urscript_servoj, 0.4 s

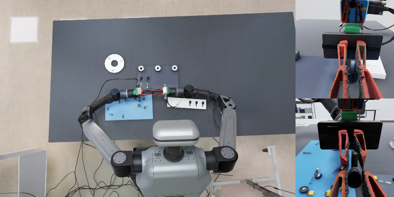R joints 2 155 -95 91 -28 -132, 393 61 91, 1 100 -1, 100 -1 1, 13. L joints -3 138 -91 -89 42 129, 393 87 103, 1 -100 -1, -100 -1 1, 10. Camera 170 116 1482, 13 -1 -99, -4 -100 0
servoj([0.0306, 2.7012, -1.6525, 1.5876, -0.4965, -2.2962]) # right
rq_move(214) # right
servoj([-0.0504, 2.4112, -1.5901, -1.5603, 0.7337, 2.2564]) # left
rq_move(224) # left

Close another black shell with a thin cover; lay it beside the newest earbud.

servoj([0.0314, 2.7012, -1.6464, 1.5864, -0.4948, -2.2942]) # right
rq_move(255) # right
servoj([-0.0501, 2.4155, -1.5904, -1.5618, 0.7421, 2.2589]) # left
rq_move(180) # left
